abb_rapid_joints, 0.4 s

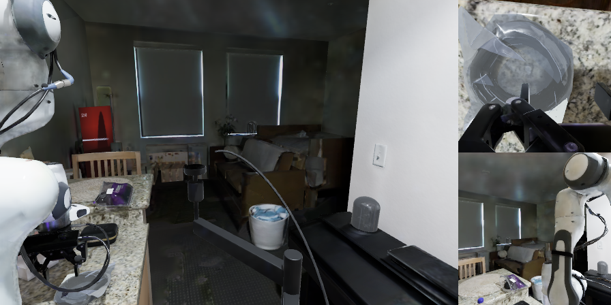R joints -1 16 0 -165 -9 182 7, 332 11 66, 1 1 -100, -5 100 1, 71. Camera -394 -277 564, 94 -29 -20, -30 -95 0
MoveAbsJ [-0.9,15.9,0.0,-164.8,-9.4,181.7,6.8], vmax, fine, tool0;
g_MoveTo 71.0;

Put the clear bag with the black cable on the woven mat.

MoveAbsJ [2.7,24.6,-2.1,-161.5,-8.2,186.9,8.2], vmax, fine, tool0;
g_MoveTo 70.8;
